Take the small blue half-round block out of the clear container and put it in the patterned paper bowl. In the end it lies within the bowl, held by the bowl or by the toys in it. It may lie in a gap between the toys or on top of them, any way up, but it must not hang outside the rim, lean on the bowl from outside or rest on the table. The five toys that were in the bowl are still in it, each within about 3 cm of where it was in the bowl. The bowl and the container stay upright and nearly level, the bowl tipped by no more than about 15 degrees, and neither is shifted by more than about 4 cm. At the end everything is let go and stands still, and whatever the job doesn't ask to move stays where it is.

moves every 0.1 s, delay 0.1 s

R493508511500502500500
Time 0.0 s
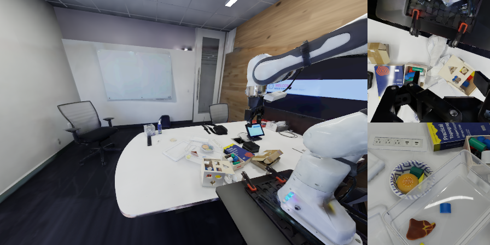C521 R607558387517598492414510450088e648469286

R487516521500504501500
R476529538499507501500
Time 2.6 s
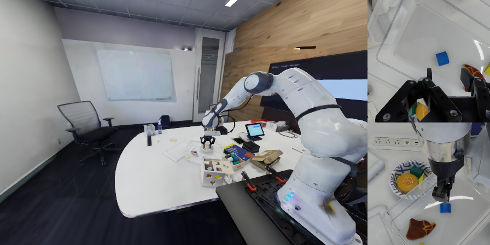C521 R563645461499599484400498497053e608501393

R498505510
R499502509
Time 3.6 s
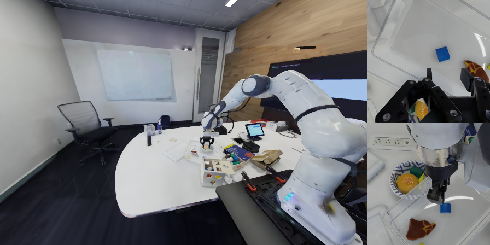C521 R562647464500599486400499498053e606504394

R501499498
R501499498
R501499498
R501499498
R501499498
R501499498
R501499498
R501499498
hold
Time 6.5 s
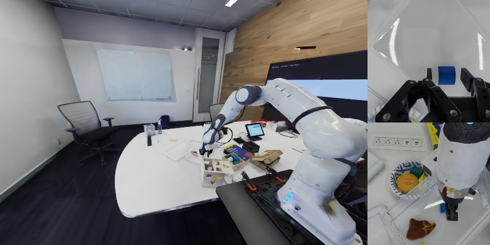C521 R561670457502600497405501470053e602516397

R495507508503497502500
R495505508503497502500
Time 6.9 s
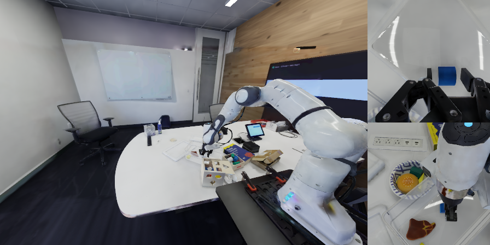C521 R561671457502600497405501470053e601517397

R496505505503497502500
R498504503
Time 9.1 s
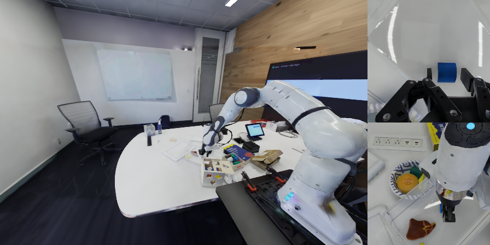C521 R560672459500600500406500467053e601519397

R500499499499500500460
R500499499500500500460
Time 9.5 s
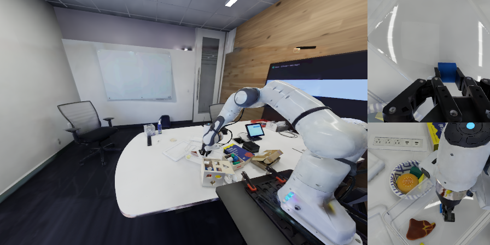C521 R560672459500600500405500468029e601519397

R501499498499500500471
R501499498499500500471
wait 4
R500485499
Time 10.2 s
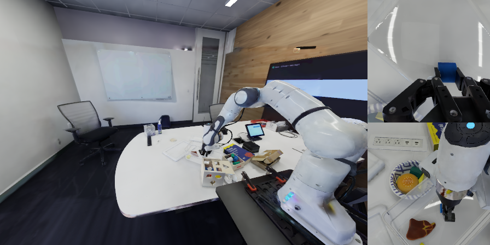C521 R560672459500600500405500467029e601518397

R500470500
R500445500500497500490
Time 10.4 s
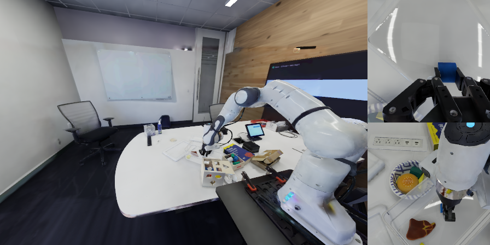C521 R560671459500600500405500467029e601517397

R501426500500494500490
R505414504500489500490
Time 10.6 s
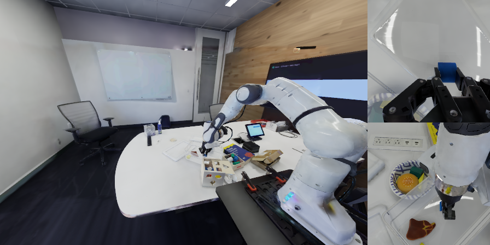C521 R559664460500600500406500466028e602512396

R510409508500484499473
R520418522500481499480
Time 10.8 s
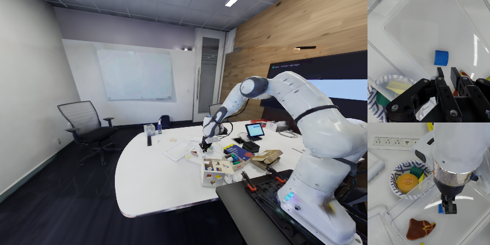C521 R559651462499600500408499461016e605504393

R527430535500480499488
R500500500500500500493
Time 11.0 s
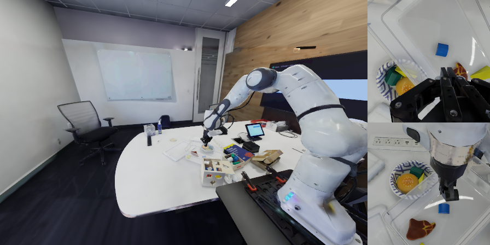C521 R560641464500600499411499454007e608497391

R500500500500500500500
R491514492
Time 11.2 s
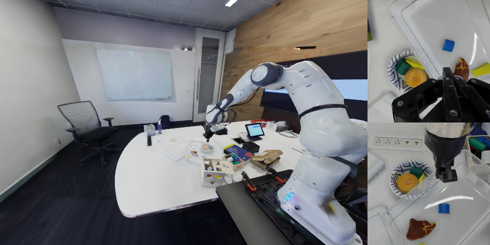C521 R565632467500600499414499449000e612492389

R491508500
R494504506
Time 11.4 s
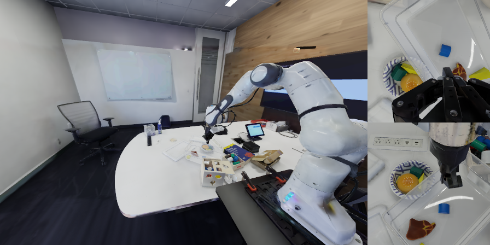C521 R564634464500600497414499449000e612493389

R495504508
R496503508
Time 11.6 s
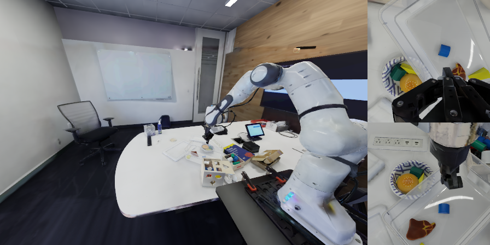C521 R564634464500600497414499449000e612493389

R491517504503504500540
R487531499503507500540
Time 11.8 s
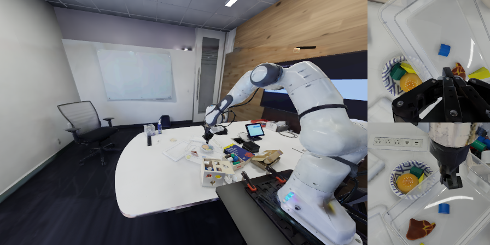C521 R563634464500600498414499449001e612493389

R487537497502507500540
R489546498502509499540
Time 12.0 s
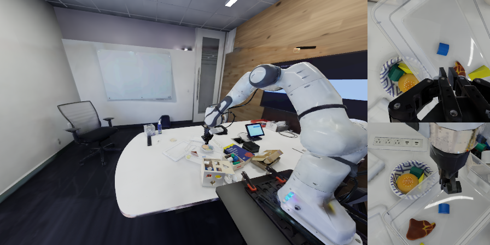C521 R561637463499600499412498452016e610495390

R492549501502511499532
R495546505503512499523
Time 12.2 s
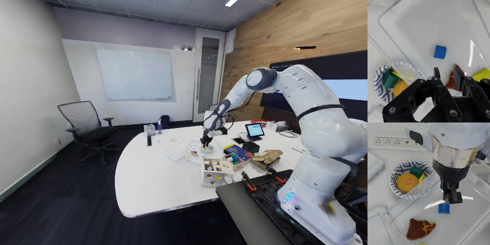C521 R560643462499600499410499455034e608498391

R496547506503513499514
R497546507503513499505
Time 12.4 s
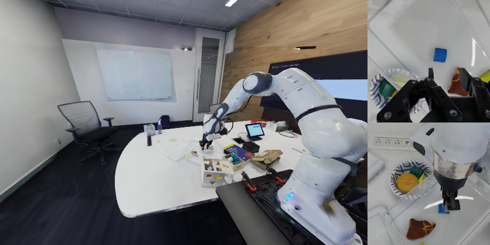C521 R559650461499600500408499461051e605502393

R497544508502513500500
R497533508502510500500
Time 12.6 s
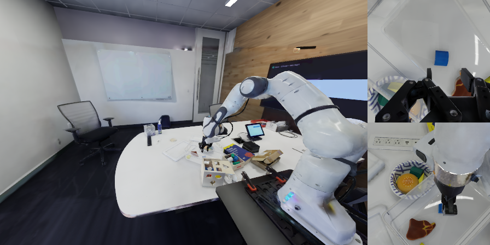C521 R559656461500600500406500466053e603507394

R497528508502506500500
R497524508502504500500
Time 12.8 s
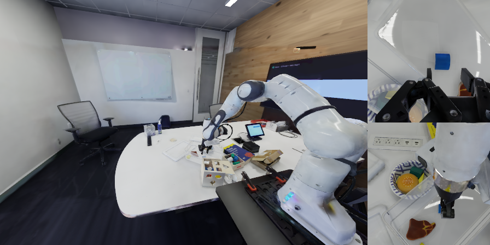C521 R559661461500600501405500470053e602510395

R497522507
R498520507
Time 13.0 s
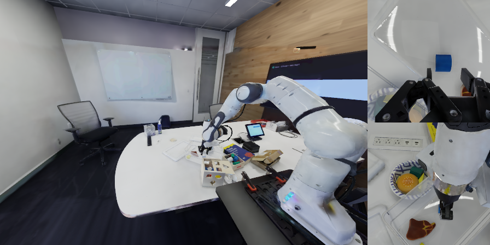C521 R559664461500600501404500471053e601513396

R498518506
R499516506
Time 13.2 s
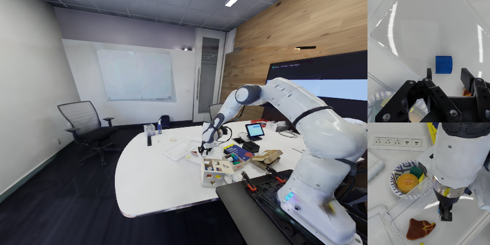C521 R558667461500600501404500472053e600515396

R499515506
R499514506
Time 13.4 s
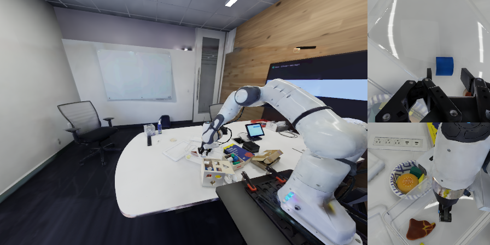C521 R558669461500600501404500472053e600517397

R499514506
R499512505
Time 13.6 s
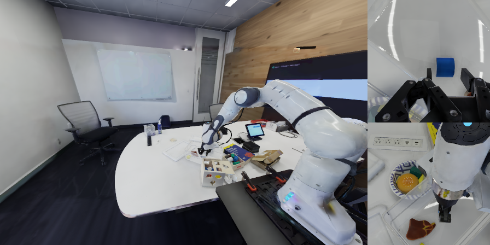C521 R558670462500600501404500472053e600518397

R499509505
R499506505
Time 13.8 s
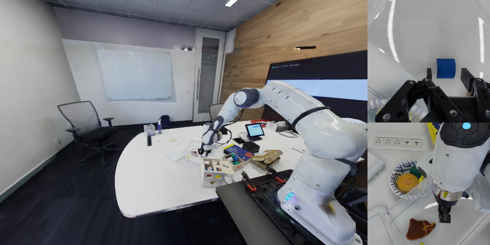C521 R558671462500600501404500472053e600519397

R499504505
R499504505
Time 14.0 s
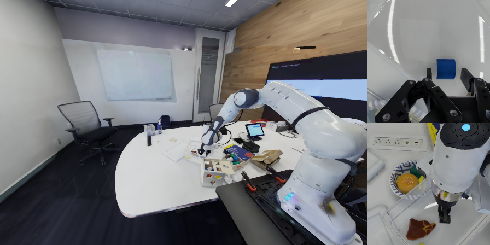C521 R558672462500600501404500472053e600520397

R499503504
R499503502
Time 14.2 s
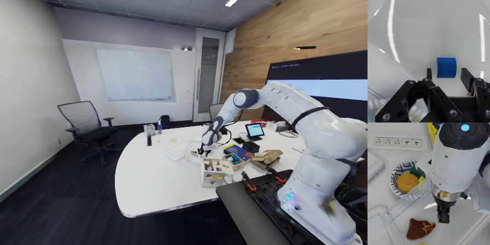C521 R558672462500600502404500473053e599520397

R500502501
hold
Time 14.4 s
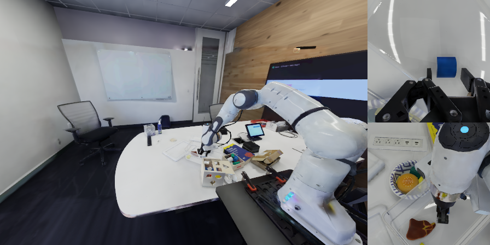C521 R558673463500600502404501473053e599521397

hold
hold
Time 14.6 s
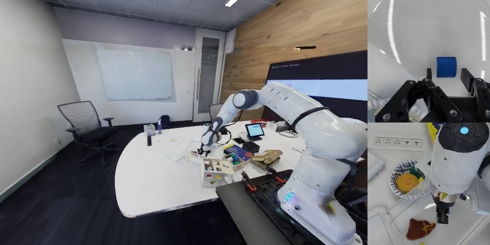C521 R558673463500600502404501473053e599521397

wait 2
R502499497499499500500
R503498494498499500500
R504497491497498500500
R505497489496498500500
R505497488496498500500
R505497488496498500500
R505497488496498500500
R505497488496498500500
R505497488496498500500
R505497489496498500500
R505496490497498499500
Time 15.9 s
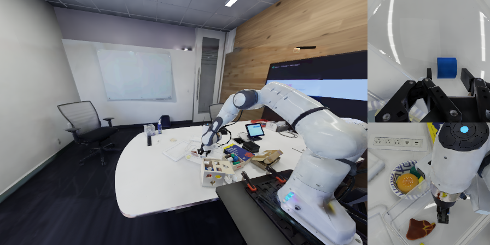C521 R558673463500600502404500473053e599521397

R504496492497498499500
R502496494
